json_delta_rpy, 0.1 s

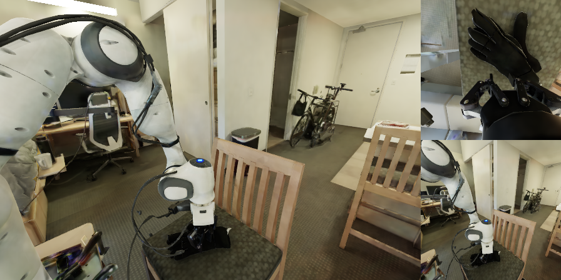R 440 -23 66, -2 0 -100, 99 17 -2, 49. Camera 162 -405 658, 61 71 -34, 75 -66 -3

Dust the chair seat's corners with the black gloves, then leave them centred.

{"arm": {"position": {"x": 1.0, "y": 1.8, "z": 4.1}, "rotation": {"roll": 0.0, "pitch": 0.0, "yaw": 4.2}, "grip": 1.00}}
